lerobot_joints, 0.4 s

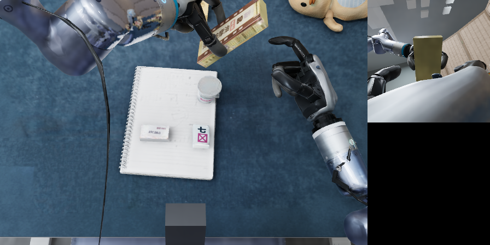R joints 13 -106 20 -69 -103 67 80, 389 -146 188, 22 81 54, 95 -7 -29, 82, tips 17 69 137, 21 136 151, -9 77 97, -18 85 78, -40 99 85. L joints -101 -65 -13 -111 -29 46 19, 404 -49 232, -22 -68 -70, 96 -5 -26, 63, tips -18 82 120, -6 136 142, 9 86 83, 29 82 78, 45 94 67. Camera -2 1 705, 46 1 -89, 3 -100 1
{"right_j1.pos": 13.0, "right_j2.pos": -105.8, "right_j3.pos": 20.4, "right_j4.pos": -69.0, "right_j5.pos": -102.9, "right_j6.pos": 66.9, "right_j7.pos": 79.7, "right_grip.pos": 83, "right_thumb_x.pos": 17.0, "right_thumb_y.pos": 69.0, "right_thumb_z.pos": 136.7, "right_index_x.pos": 20.9, "right_index_y.pos": 135.9, "right_index_z.pos": 151.4, "right_middle_x.pos": -8.5, "right_middle_y.pos": 76.8, "right_middle_z.pos": 97.4, "right_ring_x.pos": -17.8, "right_ring_y.pos": 84.8, "right_ring_z.pos": 78.5, "right_little_x.pos": -40.4, "right_little_y.pos": 98.8, "right_little_z.pos": 85.4, "left_j1.pos": -100.8, "left_j2.pos": -64.5, "left_j3.pos": -13.2, "left_j4.pos": -111.0, "left_j5.pos": -28.6, "left_j6.pos": 46.5, "left_j7.pos": 18.6, "left_grip.pos": 60, "left_thumb_x.pos": -17.6, "left_thumb_y.pos": 82.2, "left_thumb_z.pos": 119.8, "left_index_x.pos": -5.9, "left_index_y.pos": 136.3, "left_index_z.pos": 142.2, "left_middle_x.pos": 9.0, "left_middle_y.pos": 86.2, "left_middle_z.pos": 82.6, "left_ring_x.pos": 29.2, "left_ring_y.pos": 81.8, "left_ring_z.pos": 78.5, "left_little_x.pos": 44.9, "left_little_y.pos": 94.2, "left_little_z.pos": 66.9}

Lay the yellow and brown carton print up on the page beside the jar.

{"right_j1.pos": 14.7, "right_j2.pos": -103.0, "right_j3.pos": 18.9, "right_j4.pos": -64.0, "right_j5.pos": -106.5, "right_j6.pos": 69.0, "right_j7.pos": 81.0, "right_grip.pos": 95, "right_thumb_x.pos": 17.2, "right_thumb_y.pos": 68.1, "right_thumb_z.pos": 137.4, "right_index_x.pos": 21.4, "right_index_y.pos": 136.9, "right_index_z.pos": 151.4, "right_middle_x.pos": -8.5, "right_middle_y.pos": 76.8, "right_middle_z.pos": 97.4, "right_ring_x.pos": -17.8, "right_ring_y.pos": 84.8, "right_ring_z.pos": 78.5, "right_little_x.pos": -40.4, "right_little_y.pos": 98.8, "right_little_z.pos": 85.4, "left_j1.pos": -102.7, "left_j2.pos": -58.4, "left_j3.pos": -6.9, "left_j4.pos": -114.1, "left_j5.pos": -30.3, "left_j6.pos": 45.5, "left_j7.pos": 26.5, "left_grip.pos": 18, "left_thumb_x.pos": -17.5, "left_thumb_y.pos": 81.4, "left_thumb_z.pos": 120.6, "left_index_x.pos": -5.9, "left_index_y.pos": 136.4, "left_index_z.pos": 142.2, "left_middle_x.pos": 9.0, "left_middle_y.pos": 86.2, "left_middle_z.pos": 82.6, "left_ring_x.pos": 29.2, "left_ring_y.pos": 81.8, "left_ring_z.pos": 78.5, "left_little_x.pos": 44.9, "left_little_y.pos": 94.2, "left_little_z.pos": 67.0}
